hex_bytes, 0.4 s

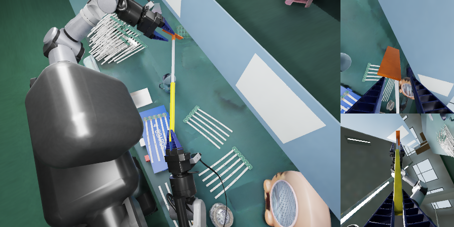R 2 618 208, -15 -24 96, -56 82 11, 15. L -3 550 646, 83 56 1, 56 -82 -12, 50. Camera 969, 0 91 42, 100 0 0

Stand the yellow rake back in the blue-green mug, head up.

800800800800800800FEE8007FF888800800800844
